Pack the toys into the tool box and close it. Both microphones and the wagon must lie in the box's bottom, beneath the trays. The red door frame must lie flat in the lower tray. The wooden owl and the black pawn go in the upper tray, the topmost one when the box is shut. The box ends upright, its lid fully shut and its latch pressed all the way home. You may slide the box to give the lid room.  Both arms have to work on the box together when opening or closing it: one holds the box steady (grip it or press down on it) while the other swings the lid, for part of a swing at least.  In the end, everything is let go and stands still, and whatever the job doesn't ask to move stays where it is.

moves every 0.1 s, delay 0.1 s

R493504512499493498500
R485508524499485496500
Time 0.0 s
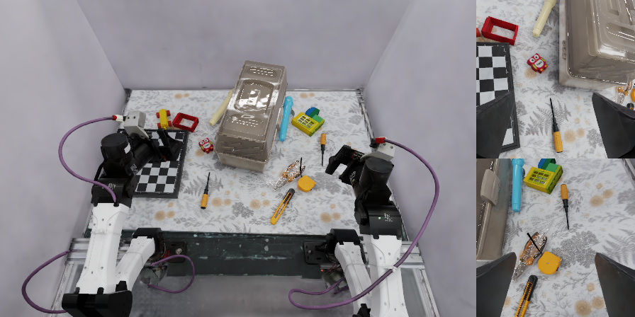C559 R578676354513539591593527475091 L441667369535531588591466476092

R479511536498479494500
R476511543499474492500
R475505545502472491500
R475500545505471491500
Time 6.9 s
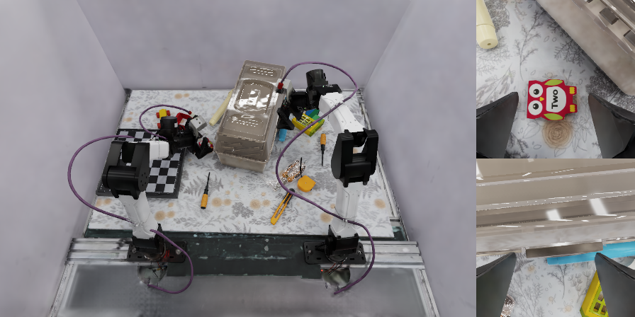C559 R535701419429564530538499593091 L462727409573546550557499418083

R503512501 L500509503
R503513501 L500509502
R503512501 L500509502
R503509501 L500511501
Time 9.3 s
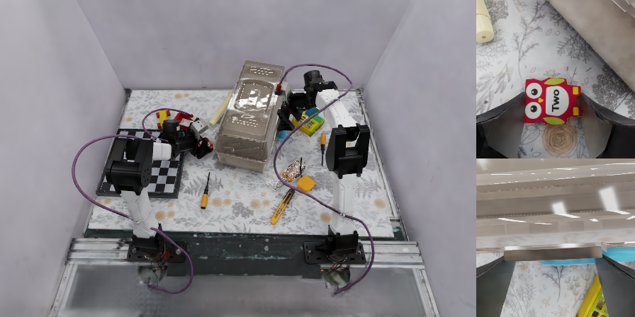C559 R536709422429567520531504595092 L462731410572548550558499418060

R492475499506494503500 L492447502501499500490
R492477498505495503500 L490437503504498500490
R492480498504496503500 L477445496505492499490
R493481498504496503500 L465459489504486500490
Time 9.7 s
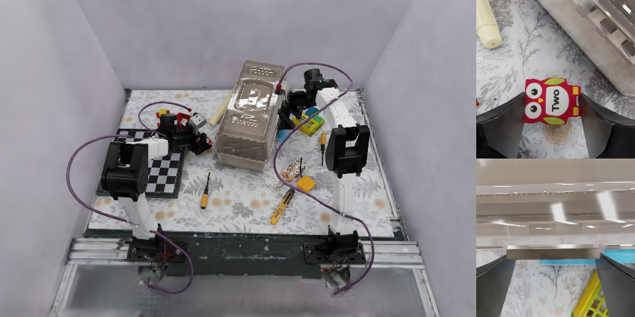C559 R536707422429567520530502595092 L460720409571548551559499419060

R493481498504496503500 L464474488502485500490
R493481498504496503500 L461487483500483500490
R493482498503497503500 L460490484500482500490
R493485498502498503500 L460490483501482500490
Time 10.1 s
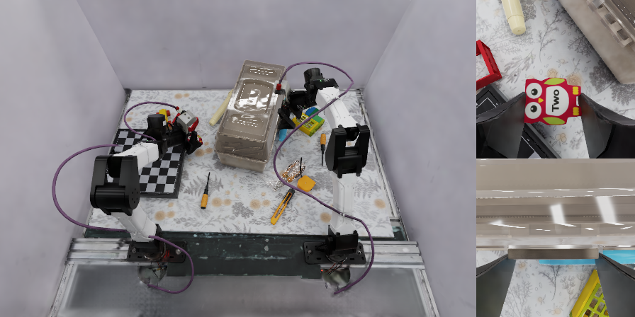C559 R536706422428567520528500596092 L450717404563549561570498429060

R495489497501499503500 L457485485503480500490
R496492497 L456482487505479500490
R497493498 L459484488505481500490
R497493498 L457485487505480500490
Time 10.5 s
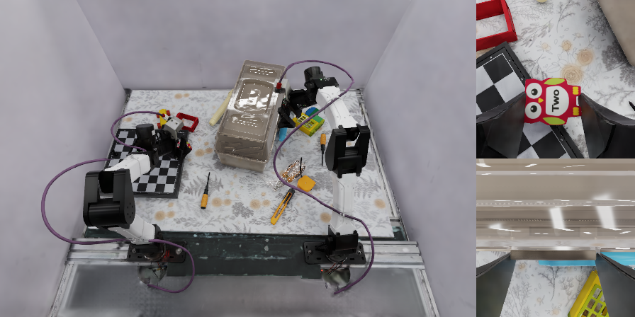C559 R535705423428566520527500596092 L437716397550549571583498444060

R497493498 L455486487504479501490
R498494498 L458487486504481501490
R499496499 L456487485504480501490
R502501500 L456488484503480501490
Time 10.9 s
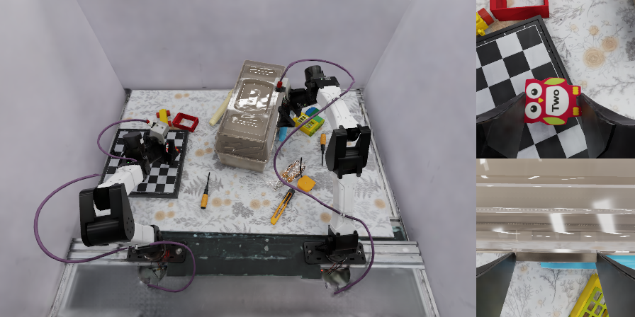C559 R534701422425563520526500597092 L426714393536548580592499460060

R502506501 L459491483503481501490
R503507500 L457491482502480501490
R503507500 L457493480501480500490
R503506501 L459493480501481500490
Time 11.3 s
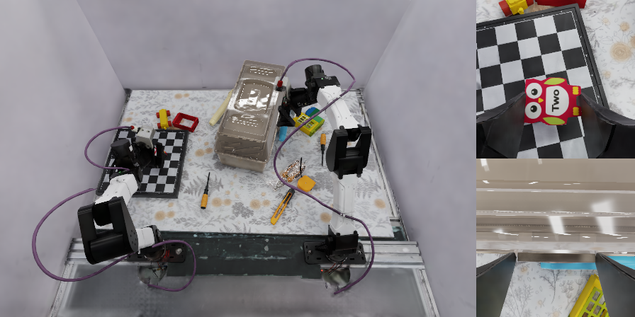C559 R534702422425563521526500597092 L413713388519547586598500478060

R502505500 L458494479501480500490
R502504500 L459496477500480500490
R502504500 L461496478500481500490
R503504501 L459497478500481500490
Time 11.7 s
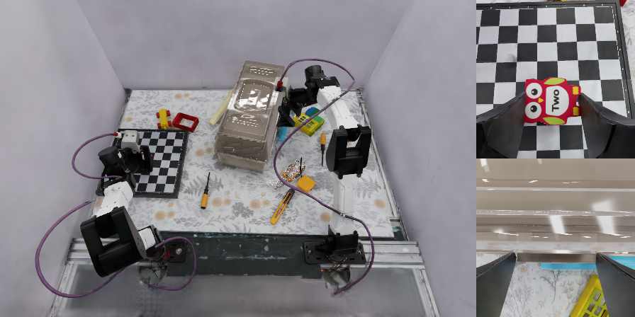C559 R534702422425563521527500596092 L401712382502547588600500498060

R503503501 L458497477500480500490
R502503500 L463498479500482500490
R501502500 L469505481500485501490
L476512485500488501490
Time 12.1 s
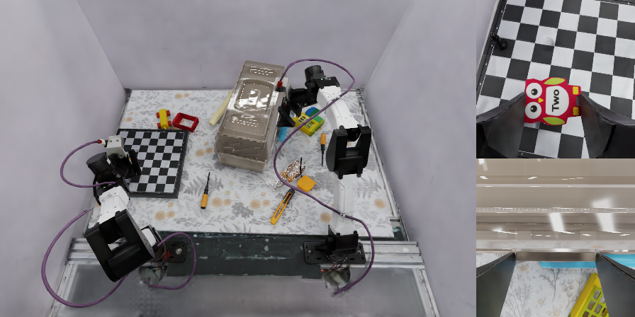C559 R535702422426564521527500596092 L389712377487547587599499516060

L483511490500492501490
L487511496502495502490
L490508501503497503490
L492510502504498503490
